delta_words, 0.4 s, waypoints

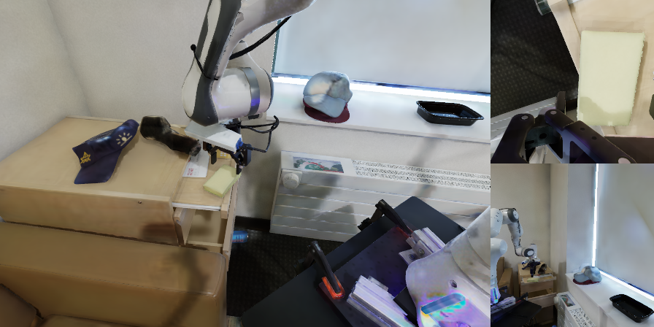R -28 465 544, -1 100 0, -88 0 47, 84. Camera 485, 4 63 77, 100 -6 0

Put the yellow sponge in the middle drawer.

R left 7 down 54 tipaway 0 close 1
